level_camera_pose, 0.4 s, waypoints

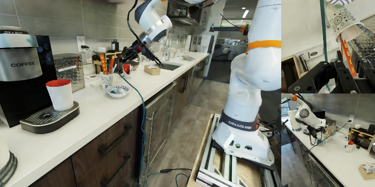R -104 155 862, -72 68 15, -52 -38 -77, 23. Camera 351, 2 40 92, 100 -5 0
R474539466428568515448462423023

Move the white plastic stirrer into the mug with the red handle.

R474539466428568515448462423022
